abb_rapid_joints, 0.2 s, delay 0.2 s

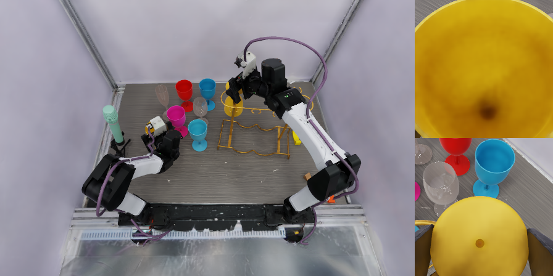R joints 23 89 92 -24 -17 -13, 413 -81 349, 70 63 -35, 70 -71 10, 75. L joints -30 85 29 25 -61 -26, 343 264 109, 80 54 -27, 55 -83 -2, 86. Camera -162 11 973, 49 2 -87, -1 -100 -3
T_ROB_R: MoveAbsJ [23.0,89.1,92.0,-24.2,-17.3,-13.2], vmax, fine, tool0;
T_ROB_R: g_MoveTo 75.4;
T_ROB_L: MoveAbsJ [-30.5,85.1,29.2,25.3,-60.6,-26.1], vmax, fine, tool0;
T_ROB_L: g_MoveTo 86.2;

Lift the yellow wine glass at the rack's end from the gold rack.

T_ROB_R: MoveAbsJ [22.5,91.5,98.2,-28.9,-17.7,-13.7], vmax, fine, tool0;
T_ROB_R: g_MoveTo 61.4;
T_ROB_L: MoveAbsJ [-38.0,81.7,29.4,13.2,-66.6,-35.9], vmax, fine, tool0;
T_ROB_L: g_MoveTo 87.0;
